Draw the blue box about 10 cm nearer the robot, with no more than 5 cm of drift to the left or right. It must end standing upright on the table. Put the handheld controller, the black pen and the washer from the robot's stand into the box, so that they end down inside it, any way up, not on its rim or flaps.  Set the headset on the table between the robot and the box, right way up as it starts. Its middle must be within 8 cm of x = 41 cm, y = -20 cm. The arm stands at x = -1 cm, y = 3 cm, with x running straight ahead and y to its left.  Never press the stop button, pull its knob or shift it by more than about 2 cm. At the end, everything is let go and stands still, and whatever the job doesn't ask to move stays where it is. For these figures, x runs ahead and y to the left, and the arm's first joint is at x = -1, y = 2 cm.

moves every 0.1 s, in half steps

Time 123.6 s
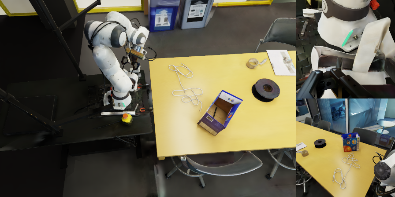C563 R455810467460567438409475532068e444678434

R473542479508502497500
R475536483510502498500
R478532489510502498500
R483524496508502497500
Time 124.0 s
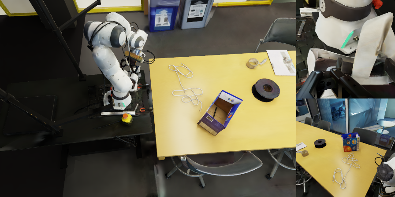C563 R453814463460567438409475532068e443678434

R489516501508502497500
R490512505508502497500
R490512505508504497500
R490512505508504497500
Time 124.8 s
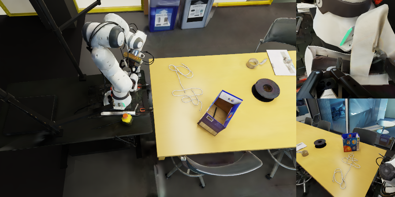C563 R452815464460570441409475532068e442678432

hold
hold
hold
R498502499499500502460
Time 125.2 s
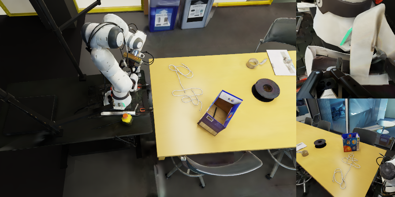C563 R452815464461571441408476532068e441678431

R500502500499500502460
R500502500499500502460
R500502500499500502460
R500500503499500502460
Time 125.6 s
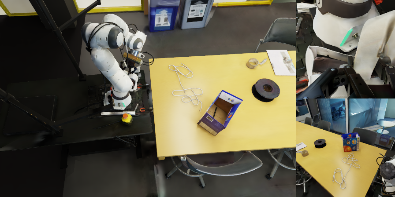C563 R452816463460570441409475532036e441678431

R500500506499500502464
R500500506499500502466
R500500506499500502466
R500500506499500502466
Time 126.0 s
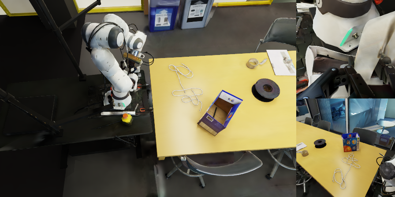C563 R452816463460570441409475532035e441678432

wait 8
R503484505
R505468507
R509446511
R512426510
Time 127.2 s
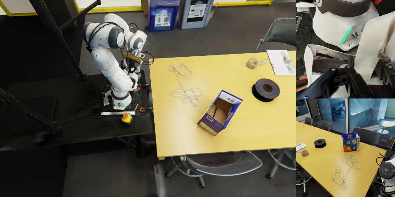C563 R452815464460570442409475533035e441678432

R518394513
R522372514
R542364515500506497490
R561366515498512496490
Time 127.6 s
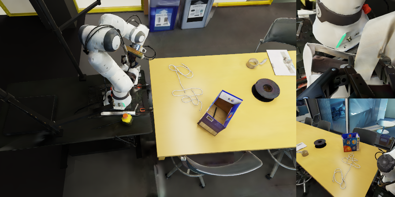C563 R454803467457570442410473534035e437679427

R605396517498532496490
R642424517495550496490
R669448519493564499490
R680460521490572502490
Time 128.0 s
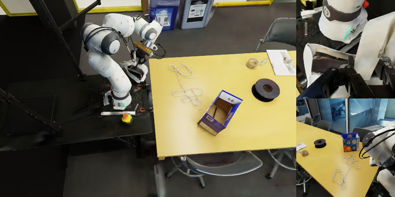C563 R473793472447573457420474554035e441678427

R682470512489576506490
R682476504488576508490
R674484471489576506490
R665488444489574506490
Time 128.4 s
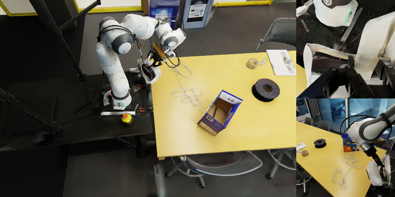C563 R497793472434572478444473578035e457679432

R647492413490572502490
R631496394493570499490
R612498377493566496490
R600502369495562493490
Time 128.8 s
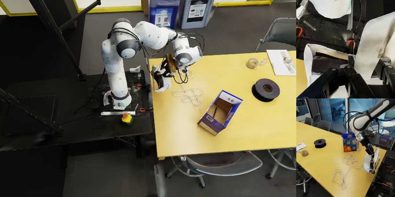C563 R518796456430572502476474594035e469681430

R586504361495558493490
R579506357495554493490
R573508352495550493490
R571510350497548495490
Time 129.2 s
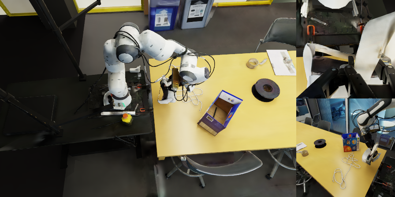C563 R529800433437575521504476597035e473682424

R571512347497546495490
R573512346500544494490
R574514347501544493490
R577512350501544493490
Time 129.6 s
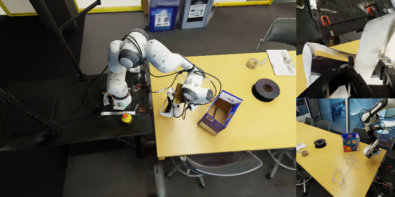C563 R539806406448578535529477593035e481686417

R574518360502542494490
R570522370502540494490
R559538395501528496490
R549552416503518497490
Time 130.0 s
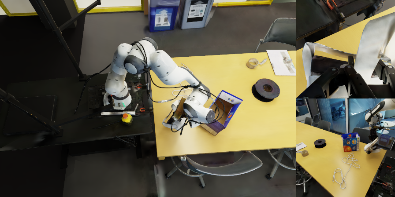C563 R546812386458579544546476585035e491692410

R537564442503508500490
R530570462
R524560476
R521548481
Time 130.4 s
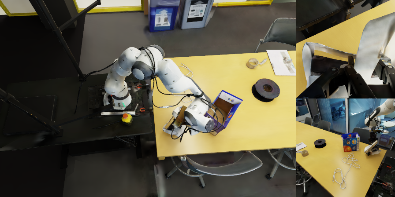C563 R548826380458579545548477585035e499699406

R519526487
R519508490
R518496494504502495490
R518492497502502494490
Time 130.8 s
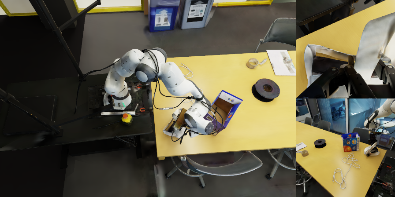C563 R549831378457578545548477585035e503703405

R517494499502502494490
R514498499
R514498499
R514498499
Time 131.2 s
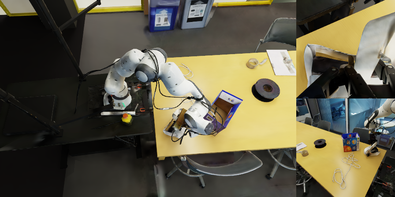C563 R549831378458579545548477585035e503703405

R514498499
R516498500
R514498499
R511498499
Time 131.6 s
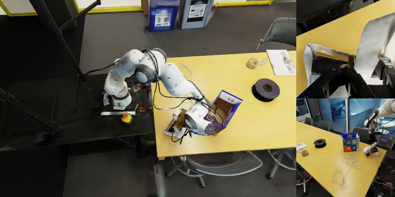C563 R550831378459579546548475584035e502703404

R507498501
hold
hold
hold
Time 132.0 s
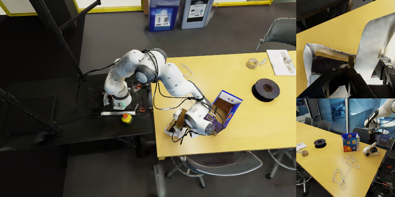C563 R551831378460579546548475584035e502703404

hold
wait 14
R497498500502500501526
R497498500502500501526
R497498500502500501526
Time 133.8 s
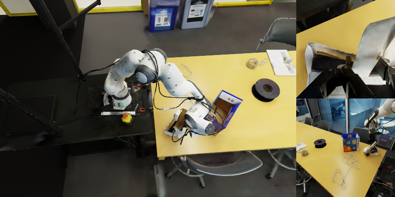C563 R551831378460579546548475584047e502703404

R497498500502500501518
R497500500502500501509
R496502502
R497502500
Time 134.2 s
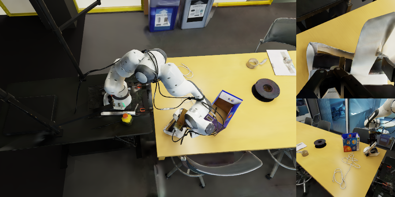C563 R551830378460579547548475584060e502703404

hold
hold
hold
hold
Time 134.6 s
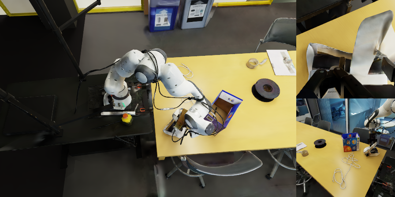C563 R551830378460578547549475584060e502703404

hold
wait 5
R507488492
R513474485
R523450470
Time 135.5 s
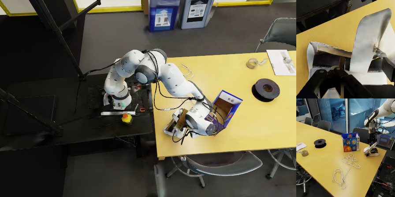C563 R552829377460579547548475584060e502703403

R531432461
R537416460494500500500
R536406465492498501500
R530390496479496500500
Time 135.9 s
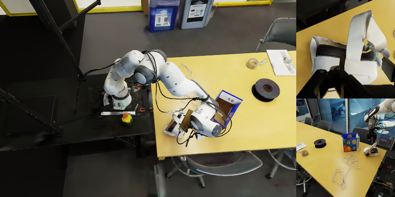C563 R558818373462580547548474584060e501702403

R522374524466494500500
R511358560454492498500
R501348588447490497500
R470372620457486495500
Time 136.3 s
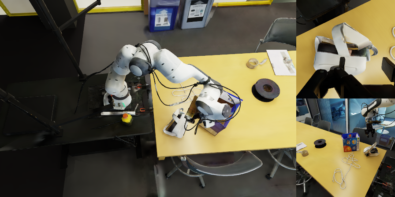C563 R564801377460586532546488588060e495695410

R445402637467484492500
R418450646481480491500
R404486644487480491500
R395510642489480491500
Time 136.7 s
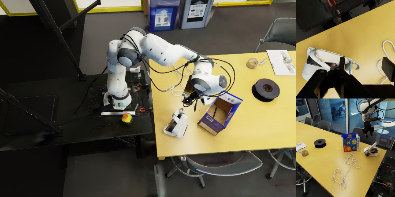C563 R557787403459589518536497593060e477684419

R394516644491478489500
R394516644492478488500
R397512644492478488500
R399510640492478488500
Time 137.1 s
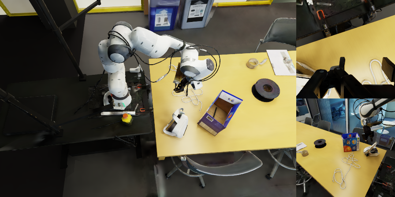C563 R544789426458590513525498597060e463680423

R402510640493478486500
R405512643495480485500
R407514644497480485500
R404522642499480486500
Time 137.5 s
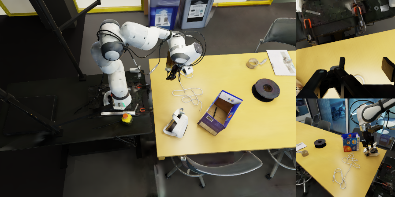C563 R531790449459591507513499599060e452678424

R401532636499480486500
R398548626499478486500
R397560619499476486500
R394574610499472486500
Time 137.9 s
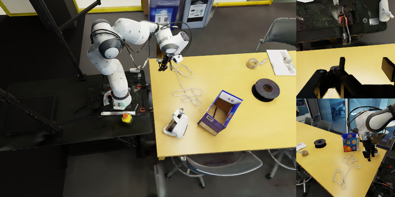C563 R516796471461592501499498600060e445678426

R394584601499470486500
R395592591499470486500
R397598585499472489500
R406598578499474489500
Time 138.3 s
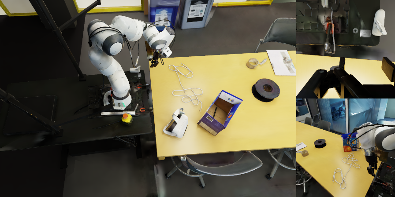C563 R500807487464593495483499599060e445678429

R413596573501476490500
R427586563499478492500
R436576556499480492500
R449564546501484493500
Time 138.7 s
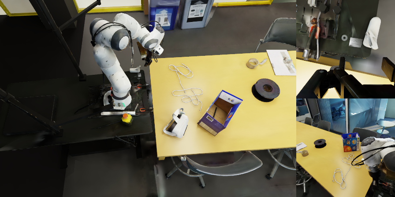C563 R488819497468594490471500596060e450679434

R457554540501488493500
R468542528502490494500
R476532522502494494500
R487522515502496494500
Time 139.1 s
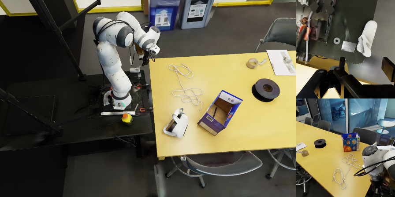C563 R483824501469594489466500594060e453679438

R495514509
R498508506
R499506504
R499506504
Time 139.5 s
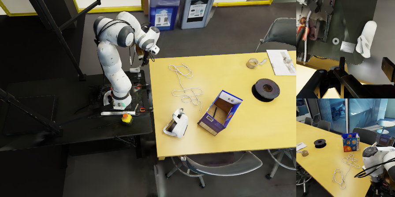C563 R483825501469594489466500594060e454679439

R499506504
R497506503
R497506497
R497504495
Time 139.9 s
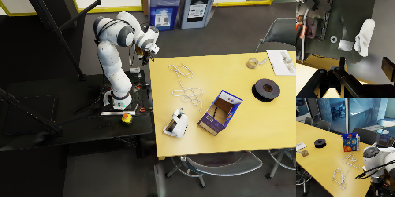C563 R483825503471595490465500594060e454679439

R500502494
R501500496
hold
hold
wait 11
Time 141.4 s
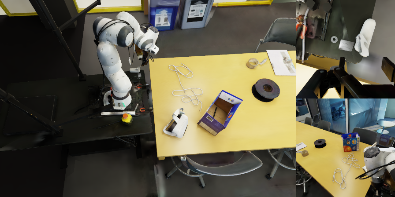C563 R483826502471595490466500594060e453679439

hold
R493512502499492502495
R485522508499484502495
R475540513499472502500
R468556522500464503500
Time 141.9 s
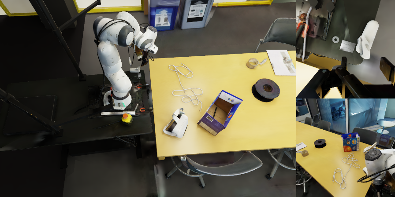C563 R482827502473595487461501592055e454679439

R467568519500472503500
R471572518502482504500
R477572512502490504500
R480572504502494504500
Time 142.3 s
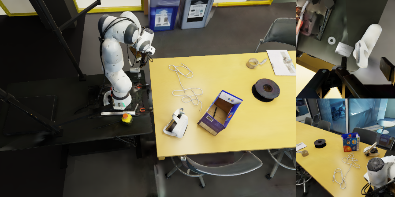C563 R478836503475596484450502587055e460682446

R480568501
R480566501
R482554503
R486546504
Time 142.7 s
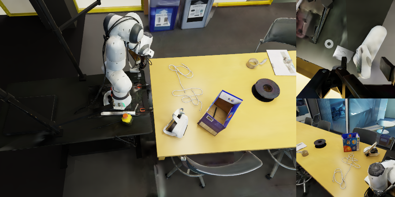C563 R475843502475595484449501586055e466684450

R490532505
R496522505
R499516504
R500512506
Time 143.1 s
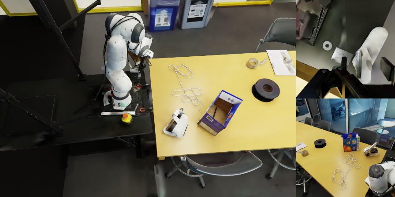C563 R474845502474595484449501586055e467685452

R500512506
R500512506
R500512506
R500510506
R500506506
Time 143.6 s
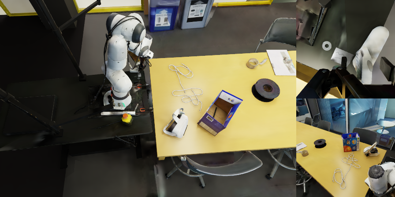C563 R474846502474595484449501586055e468686453

R500502506
R502500504
hold
hold
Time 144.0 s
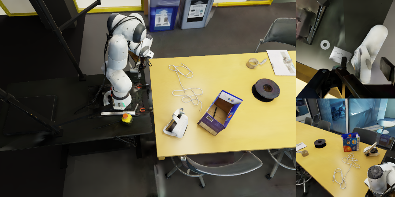C563 R474847503474595484449500586055e469686453

hold
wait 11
R498498499499500502460
R498498499499500502460
R498498499499500502460
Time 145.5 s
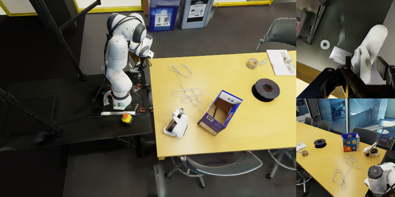C563 R474847503474595484449500586043e469686453

R498498499499500502460
R498498499499500502468
R498498499500500500471
R500498500500500500471
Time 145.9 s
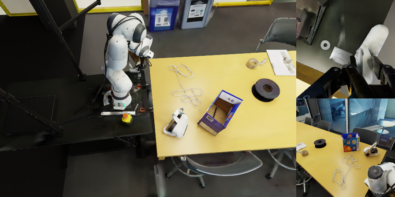C563 R474847503474595484449500586029e469686453

R500498500500500500471
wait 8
R504482501
R504466501
R510436501
R513410503
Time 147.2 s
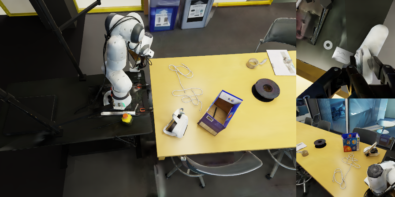C563 R475844502474595483450502586029e467685451

R525390495
R539380486504502501490
R565382464506506500490
R586388447506510500490
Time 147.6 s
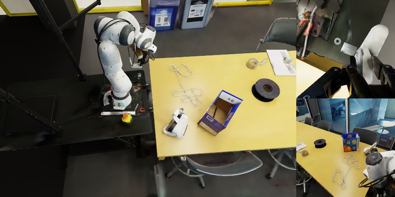C563 R482826500474595483452503587029e454680440

R606398430504512501490
R615406422506512502490
R622412418506512502490
R627416417504510501490
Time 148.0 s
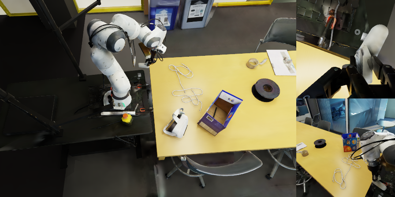C563 R498811488472595486459501591029e445678430

R629422416503510500490
R631428415502510501490
R634436412500522500490
R638444411498536499490
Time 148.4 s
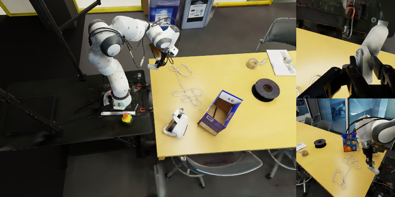C563 R517799474472595490469501595029e445678427

R642456409497550497490
R644466407495560496490
R646480407493566496490
R649488407493570496490
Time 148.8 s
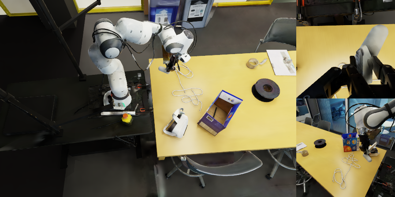C563 R537791459474596498500502600029e449678426

R652492407491570498490
R655494404491572498490
R656494402493572499490
R659496402493572499490
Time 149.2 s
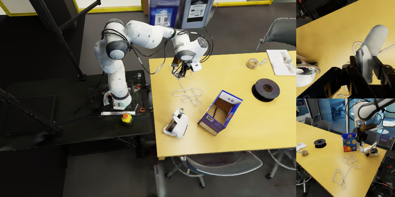C563 R557787444478597505537504593029e460679426

R659498402493572499490
R660500403493572499490
R660504403494572498490
R663508403494572498490
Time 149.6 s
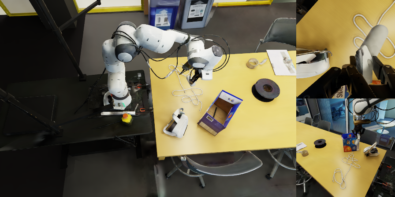C563 R577783428484598508569506572029e473682424

R663514403498564499490
R665520405500556500490
R666528406500548500490
R666534406500544500490
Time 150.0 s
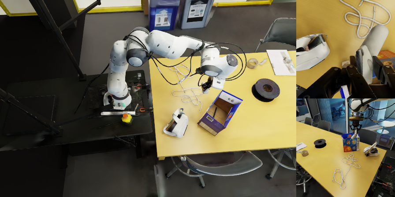C563 R597781412489599510587505550029e488689422

R658538412500540500490
R651542417501538498490
R637542428501532498490
R624540436501530498490
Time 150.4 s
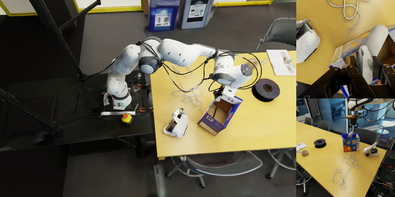C563 R615783400492599510595504532029e503701418

R607538447501524498490
R593536454501520498490
R574534466503514500490
R562534474503512500490
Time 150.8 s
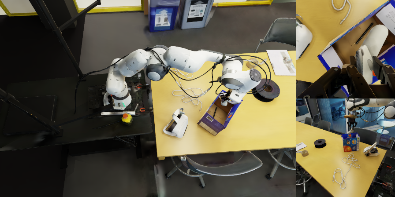C563 R625784393493599510597504523029e512711415

R546532484503508500490
R535532490
R527530497
R521530497
